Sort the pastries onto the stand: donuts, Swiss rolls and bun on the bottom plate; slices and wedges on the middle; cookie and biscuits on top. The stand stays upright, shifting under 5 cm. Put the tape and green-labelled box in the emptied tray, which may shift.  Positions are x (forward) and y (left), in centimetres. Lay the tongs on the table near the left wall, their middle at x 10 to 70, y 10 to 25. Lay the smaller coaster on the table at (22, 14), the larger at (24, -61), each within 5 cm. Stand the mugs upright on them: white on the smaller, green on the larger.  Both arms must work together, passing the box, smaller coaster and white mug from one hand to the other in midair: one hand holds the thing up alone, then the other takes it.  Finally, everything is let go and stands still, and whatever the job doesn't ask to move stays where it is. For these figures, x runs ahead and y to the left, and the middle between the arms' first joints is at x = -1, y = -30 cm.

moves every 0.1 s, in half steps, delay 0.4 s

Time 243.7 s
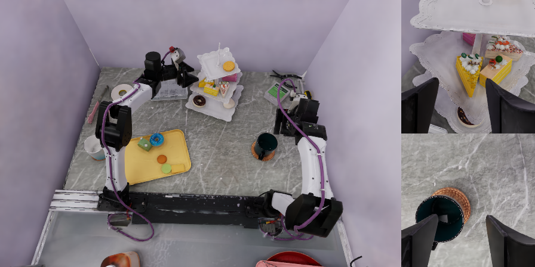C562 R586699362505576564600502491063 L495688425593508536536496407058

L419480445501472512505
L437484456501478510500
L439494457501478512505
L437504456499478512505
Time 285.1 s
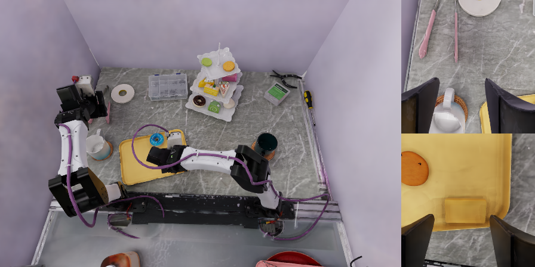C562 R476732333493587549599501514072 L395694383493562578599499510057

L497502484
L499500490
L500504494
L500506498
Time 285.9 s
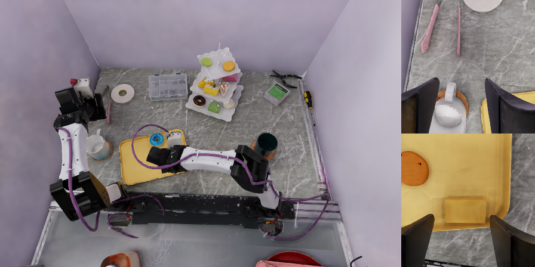C562 R476732333493587549599501514072 L395695380492563577599499512057

R490516505500500504500
R492524504
R496530502
R502536500
R510542499
R512542497
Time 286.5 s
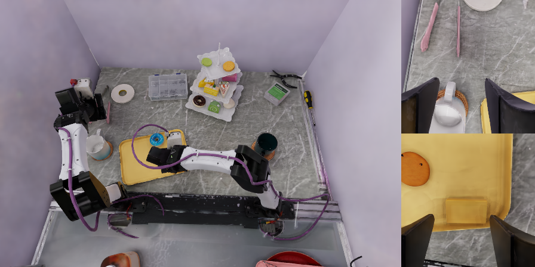C562 R475732334491586550599502514072 L395695380492563577599498512057

R514540497498500494500
R516540497498500492500
R514534497498500494500
R516530497498500494500
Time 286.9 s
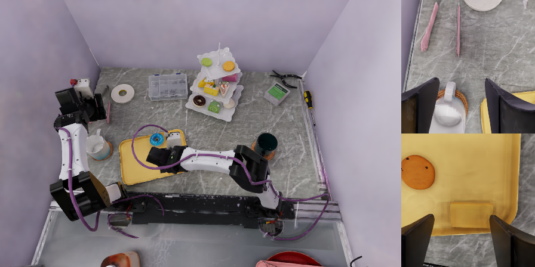C562 R474734334490586550599504514072 L395695380492563577599498512057

R514526497
R514526497
R514526497
R514526497
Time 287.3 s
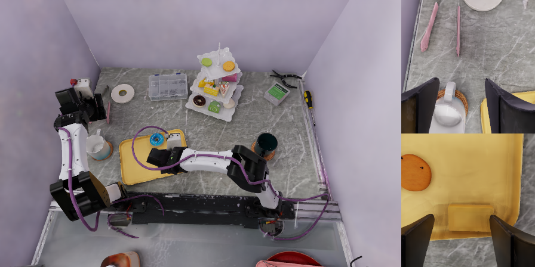C562 R474735334491586550599503514072 L395695380492563577599498512057

R514524497
R514524497
R514524497498502494500
R514524497
R514524497498500494500
R514524497
R514524497498500494500
R516520497498500494500
R520516497498500492500
R520508497498500492500
R520500499498500492500
R520494499498500494500
R518490501
R518492499498500494500
R516492497
R514492497
R514494499
R512498499
R512502499
R512508499
R512512497
R514516497
R514520497
R516522497
R516524497498500494500
R516524497498500494500
R516524497498500494500
R516524497498500494500
R516524497498500494500
R516524497498500494500
R516524497498500494500
R516524497498500494500
R516524499498500494500
R516524499498500494500
R516524497498500494500
R516524497498498494500
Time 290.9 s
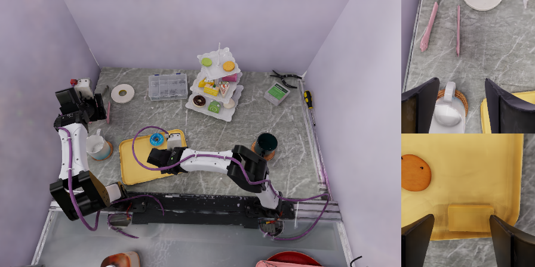C562 R474735334490586550599503514072 L395695380492563577599498512057

R516524497498498494500
R516524497498500494500
R516524497498500494500
R516524497498500494500
R518520497496500492500
R520516495495500490500
R518508497495500490505
R516498497496500492505
R516492499498500492506
R514488499498500494500
R516488501498500494505
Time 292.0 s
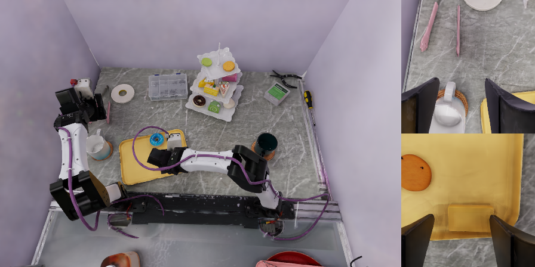C562 R474735334490586550599504514073 L395695380492563577599498512057

R518488501498500494500
R520488501
R520488501
R514486503
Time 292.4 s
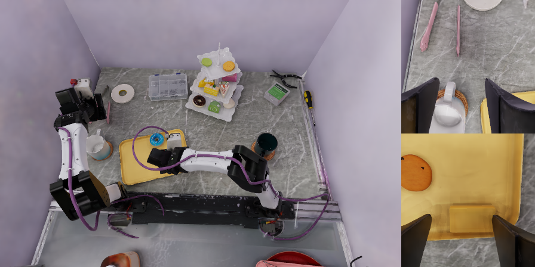C562 R474735334490586550599503514080 L395695380492563577599498512057

R512486503
R510488505
R508488506
R508494506
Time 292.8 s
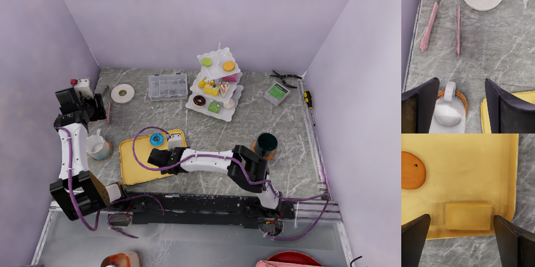C562 R476736334492587549599501514082 L395695380492563577599498512057

R506498506500500500500
R506504506
R506510506
R506512506
R506512506
R506510506
R506508506
R504506506
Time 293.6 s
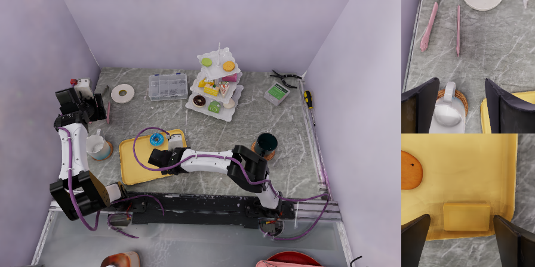C562 R476737333492587549599501514082 L395695380492563577599498512057

R506504506
R506504506
R504504506
R504504506
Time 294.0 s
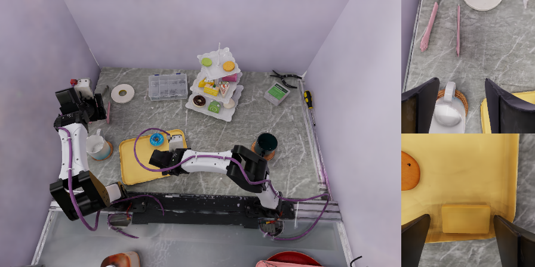C562 R477738333492587549599501514082 L395695380492563577599498512057

R506504506
R504504506
R504504506
R504504504
R504504504
R504504504
R504504504
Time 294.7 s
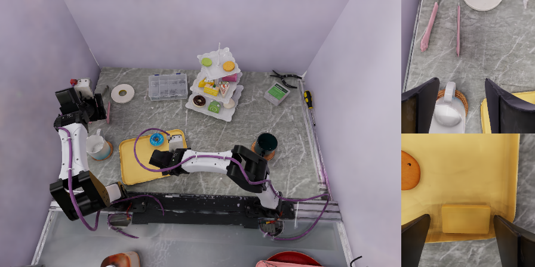C562 R477738333492586550599501515082 L395695380492563577599498512057

R504504504
R504504506498502498463
R504504504498500498463
R504504504498502500474
R502504496498500498490
R502504496498500498490
R502504496498500498490
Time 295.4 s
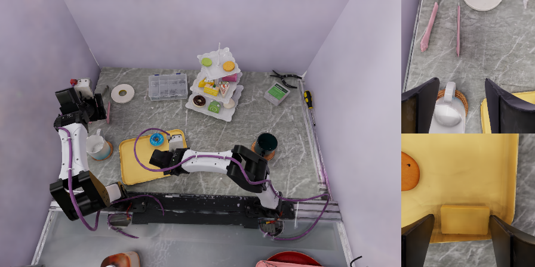C562 R477738335492586550599501514055 L395695380492563577599498512057

R506498494
R510492493496500494490
R510478493496500494490
R510464493
R504456496498500498490
R494448498
R488450501
R484452501502498508490
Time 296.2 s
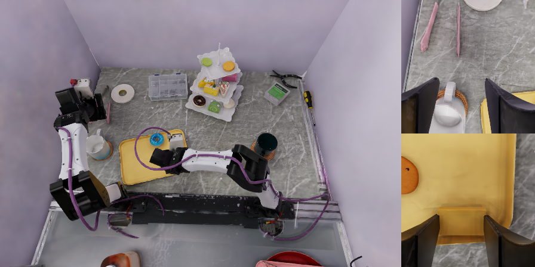C562 R478738334493587549599500514055 L395695380492563577599498512057

R484456501502498508490
R484458503505498510490
R482458503505500510490
R482458503505500510490
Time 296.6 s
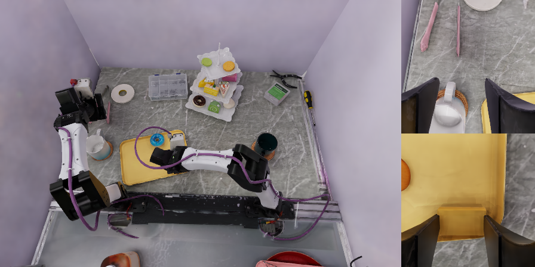C562 R480737334496588548599497514055 L395695380492563577599498512057

R484458503505500510490
R484462503505500510490
R488470503502500508490
R492482500
hold
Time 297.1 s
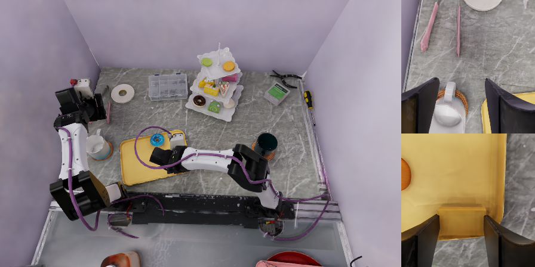C562 R479736334496588548599497514055 L395695380492563577599498512057

R502506498
R504508500
R502508500
R500508500
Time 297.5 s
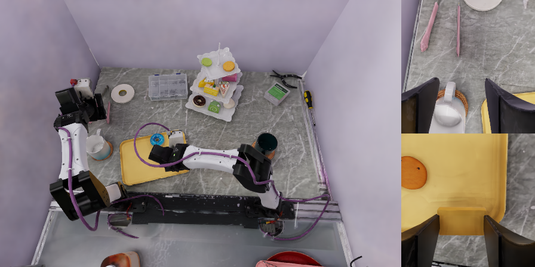C562 R477731335492587549599502514055 L395695380492563577599498512057

R500508500
R502506500
R502506500
R500506500
R500506500
R507498510500498496490
R511490519502494494490
R523464543504494494490
R530442568504492496490
R541412592508494500490
R548392603510494501490
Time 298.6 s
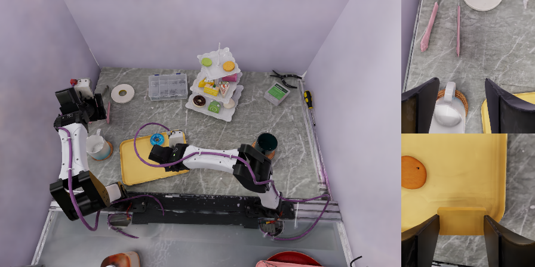C562 R478731335492587549599501514055 L395695380492563577599498512057

R556376599512492503490
R560372595512490503490
R567378584512488501490
R573384580512488499490
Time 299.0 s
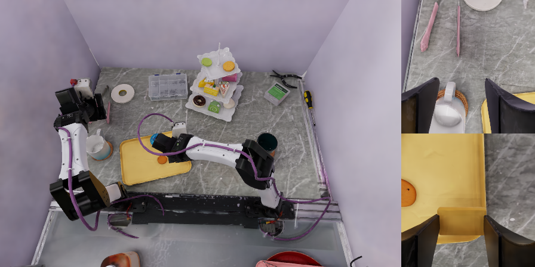C562 R484724347495586550599498512055 L395695380492563577599498512057

R569386578514484503490
R563386578516480505490
R555382585519474511490
R547376589523468513490
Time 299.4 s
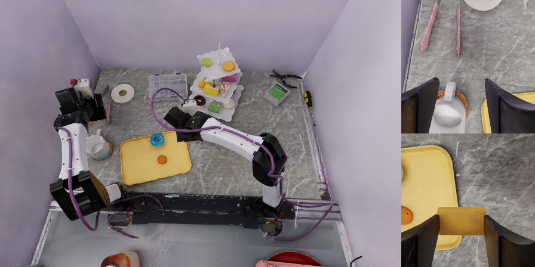C562 R493707363493583556599501511055 L395695380492563577599498512057

R547374591529466514490
R549370589535464514490
R549368589539466512490
R548362593543468510490
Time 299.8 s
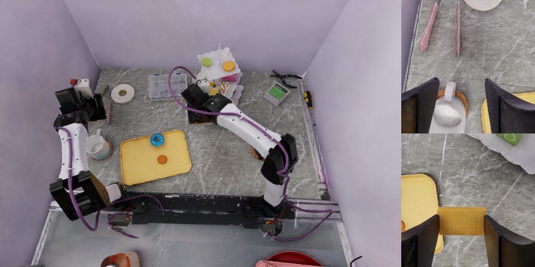C562 R504693377488579560599503516055 L395695380492563577599498512057

R540368598542474506490
R532380600540480504490
R512418601532484500490
R498464598522488499490
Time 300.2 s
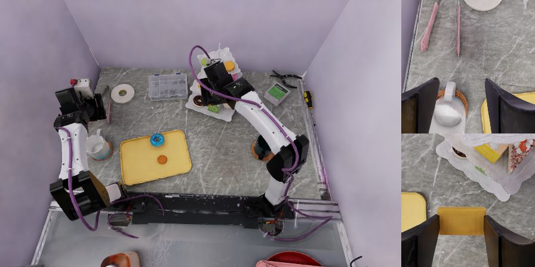C562 R515678390478571567597506525055 L395695380492563577599498512057

R488500571510490495490
R479510559508490498490
R477500553510492499490
R481488545512492501490
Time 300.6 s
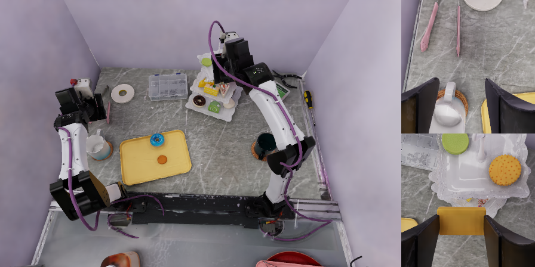C562 R521661405474557578596503529055 L395695380492563577599498512057

R482496543512494503490
R486506537510494503490
R488504535510494503490
R488514531508494502490
